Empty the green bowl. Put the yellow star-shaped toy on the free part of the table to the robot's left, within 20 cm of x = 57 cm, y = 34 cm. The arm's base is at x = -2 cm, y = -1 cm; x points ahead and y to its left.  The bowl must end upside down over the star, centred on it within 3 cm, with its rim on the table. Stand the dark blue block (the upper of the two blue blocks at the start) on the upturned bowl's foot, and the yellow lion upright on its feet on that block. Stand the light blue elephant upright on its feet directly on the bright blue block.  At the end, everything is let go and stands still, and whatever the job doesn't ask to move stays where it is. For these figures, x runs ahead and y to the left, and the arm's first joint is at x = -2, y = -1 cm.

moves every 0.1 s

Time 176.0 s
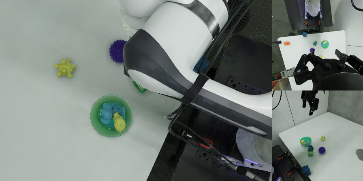C587 R503709274507596472445481418088e595637224

R498511493502502500463
R496522487504505501463
R494533480507507501467
R495539474508509501477
R496540471509509502486
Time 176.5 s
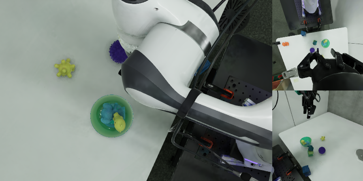C587 R499719270506597476441484421054e596637223

R498539471510510502495
R500538472510510502500
R501538473510510503500
R500538475510510503500
R500539475510510503500
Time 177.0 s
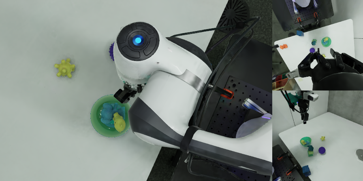C587 R496734260501599486432490427052e600637219

R500539476510510503500
R499539476510510503500
R499538476510510503500
R498538477509510504500
R497538477509510504500
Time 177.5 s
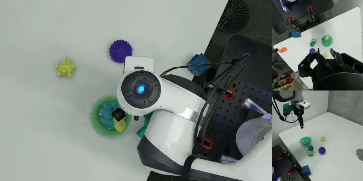C587 R494750251497600496425495435052e599637216

R497539478509510504500
R496540478509510504500
R495541478508510504500
R494542478508509504500
R493543478507509504500
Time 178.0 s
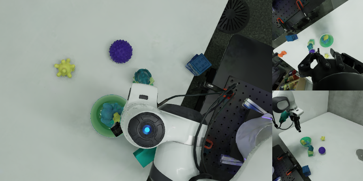C587 R492764242491599507418497443052e595637215

R492544479507510504500
R492544480507510504500
R491544482506510504500
R491545482506510505500
R490546482505510505500
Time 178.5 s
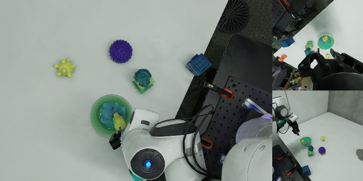C587 R490780234487597519412498452052e582638218

R489547481504511505500
R487545482503510505500
R484541484502510505500
R483533488501508504500
R485528494501507503500
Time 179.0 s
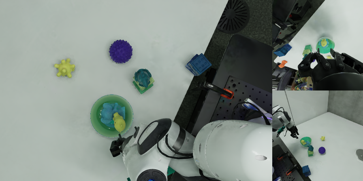C587 R489794227484596525408495461052e566642227

R486524498503505502500
R488521501503504502500
R490517502503503502500
R491514503503503501500
R492512505502502501500
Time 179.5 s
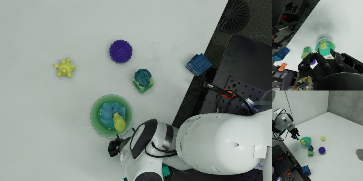C587 R487801226483595526407493464052e558646231

R492511506
R492511506
R493511506
R494508504
R494506503
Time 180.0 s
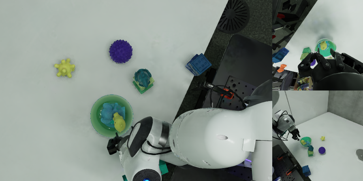C587 R486804227483595526407493465052e555648233

R494503503
R495501503
R495501503
R496501503
R496501502
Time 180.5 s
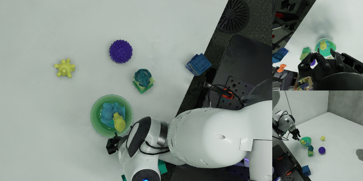C587 R485804228483595527407493465052e554649233

R497501501
hold
hold
hold
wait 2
R498508503500494497500
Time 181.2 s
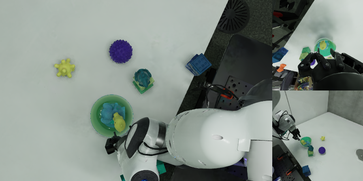C587 R484805228483594528407493465052e553650234

R495517505499488493500
R494526507499488493500
R493533509499491494500
R493537509499495496500
R493538508499496498500
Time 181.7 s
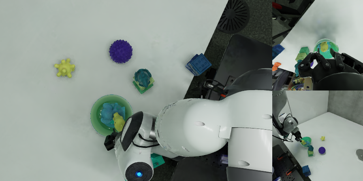C587 R483813231485595527410499456052e546655237

R493534505
R493530503
R494520500
R494512498
R495505497
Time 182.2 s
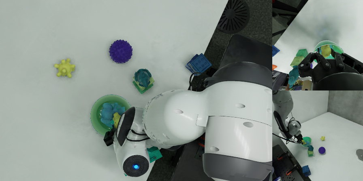C587 R482822233486595527411499455052e539662241

R497501497
R498499498
R499498498
R499499498499500500460
R500500499499500500460
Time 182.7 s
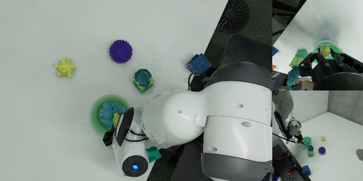C587 R481823233485595527411499455043e539662241

R500500499499500500460
R500500499499501500462
R500490499499501500468
R500480499499500500468
R501465499499500500468
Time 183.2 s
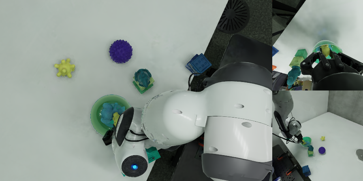C587 R480821233485595526410498455033e540661240

R502453499
R505444499
R509440500
R512439501500497498490
R514441502500496497490
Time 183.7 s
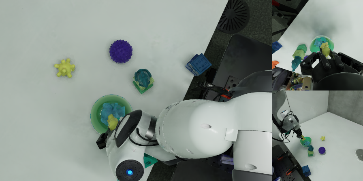C587 R477805231485596525411497455033e550652236

R506452494499490493490
R498463486498484490490
R489479478498480488490
R483492474497478487490
R477501472496477486490
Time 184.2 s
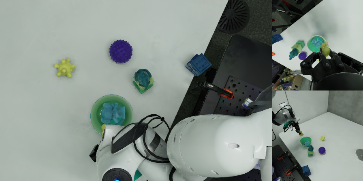C587 R473793224489597521421504439032e556647232

R473508470495477486490
R470514469493477486490
R468517468492477486490
R468519467492477486490
R467519466491477487490
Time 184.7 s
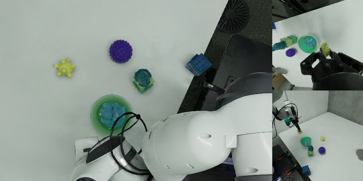C587 R462796213497599514442509419032e546655236

R467519464491477487490
R467519463490477487490
R467519462490477488490
R467519462489477488490
R467520462489477489490
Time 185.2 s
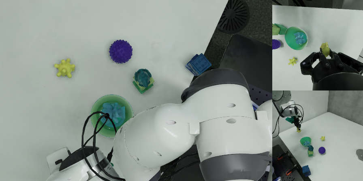C587 R450803201505600506468507405032e533668239

R467520463488477489490
R467520463487477490490
R466520463487477490490
R466520463486477490490
R466520463486477491490
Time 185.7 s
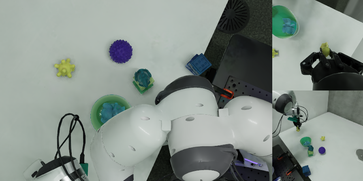C587 R440811189514599498496498400032e522685237

R466521463485477491490
R466522463485477492490
R468523466485479492490
R471522470485481493490
R476518476487485494490
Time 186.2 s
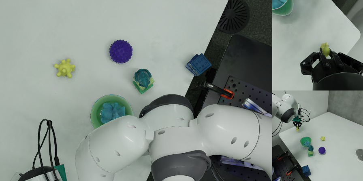C587 R430820178523597491522486404032e515705229

R483517484489490496490
R488515489491493497490
R492512493492495497490
R494508495493496497490
R495504496494498497490
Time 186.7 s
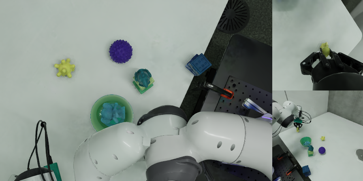C587 R427828175525596488529481406032e513716224

R496502496494498498490
R497502496495499498490
R498502497495499498490
R498502497495499498490
R498502497495499498490
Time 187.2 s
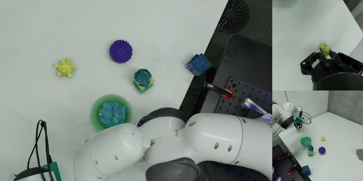C587 R427829175526596487529480407032e513719222

R498502497495499498490
R499502497496499499490
R499502497496499499490
R499502497496499499490
R499502497496499499490
